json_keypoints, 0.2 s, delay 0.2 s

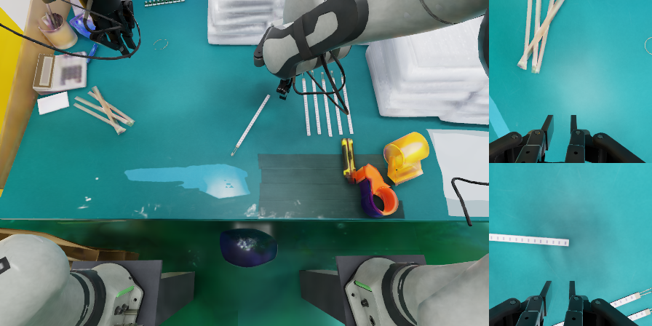R 565 -140 55, 2 0 -100, 90 -44 1, 24. L 569 280 235, 1 0 -100, 93 -37 1, 24. Camera 67 -1 704, 37 -1 -93, -2 -100 0
{"right": {"points": [563.6, -140.2, 175.4, 545.4, -130.1, 55.1, 585.4, -149.5, 55.7]}, "left": {"points": [568.6, 280.6, 355.2, 589.8, 271.9, 235.4, 549.0, 288.2, 235.0]}}

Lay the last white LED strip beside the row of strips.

{"right": {"points": [528.3, -87.1, 184.8, 508.6, -93.6, 64.6, 549.7, -78.8, 65.0]}, "left": {"points": [568.5, 280.6, 355.3, 589.9, 271.9, 235.5, 548.9, 288.3, 235.1]}}
